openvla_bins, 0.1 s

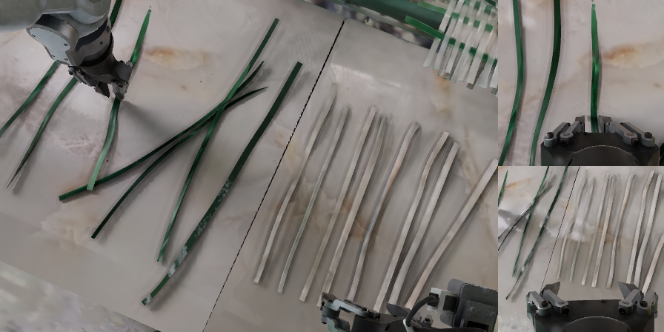R 134 169 784, -21 -12 97, 95 21 23, 89. L -218 -114 1018, -1 29 96, 97 25 -7, 22. Camera 956, 0 -29 -96

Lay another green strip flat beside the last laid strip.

128 128 128 128 128 128 253 128 128 129 128 128 128 54
